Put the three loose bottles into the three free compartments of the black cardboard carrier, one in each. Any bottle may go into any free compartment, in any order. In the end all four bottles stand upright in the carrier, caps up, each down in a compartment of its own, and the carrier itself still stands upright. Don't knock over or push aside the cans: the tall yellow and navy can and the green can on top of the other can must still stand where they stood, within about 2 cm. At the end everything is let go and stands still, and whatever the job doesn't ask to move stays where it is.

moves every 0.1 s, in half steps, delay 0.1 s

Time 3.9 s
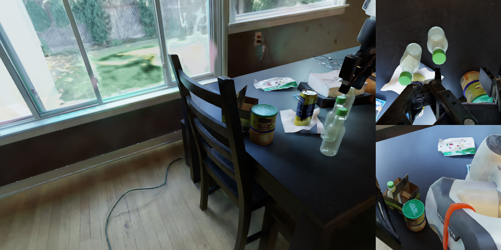C532 R606563376492599510410497456055e609445263

R524544522504494496500
R512526515
R505512510
R503502510
R501496510
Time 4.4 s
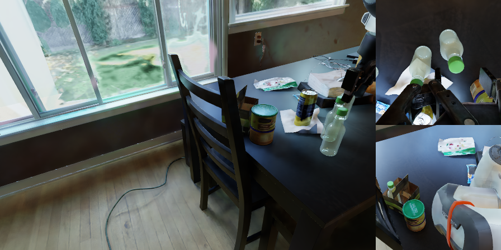C532 R611570378494599510411500454055e608445270

R501496510
R501496508
R501496508
R498498504
R496498502
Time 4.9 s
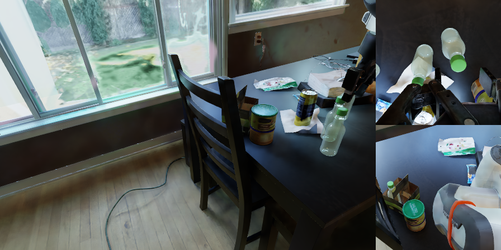C532 R611570379494599512412500453055e608445270

R496498502
R496500502
R498500500
R498500500
hold
